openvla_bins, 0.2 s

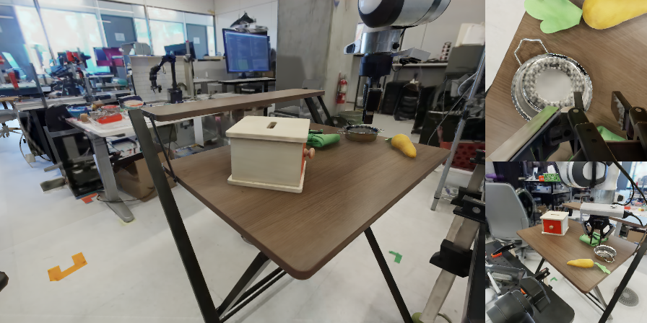R 357 -123 674, 5 93 37, -36 36 -86, 35. Camera 229, -3 -92 -38

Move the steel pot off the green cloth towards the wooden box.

128 136 132 128 128 128 100
